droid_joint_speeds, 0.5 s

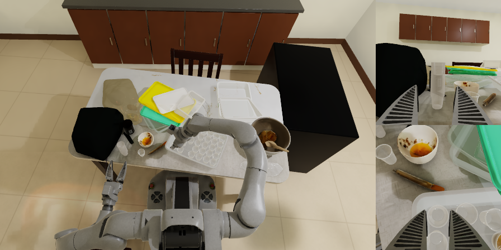R joints 16 -18 -121 -86 104 -44 -1, 532 57 49, 16 30 -94, 88 -48 0, 47. L joints 108 66 53 -79 -33 -78 38, 391 383 79, 99 -10 9, -10 -100 0, 75. Camera -97 4 1322, 52 -3 -85, -1 -100 3

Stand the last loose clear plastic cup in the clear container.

[0.10, -0.03, 0.07, -0.08, 0.16, -0.10, -0.11, 0.61, 0.00, 0.00, 0.00, 0.00, 0.00, 0.00, 0.00, 0.37]
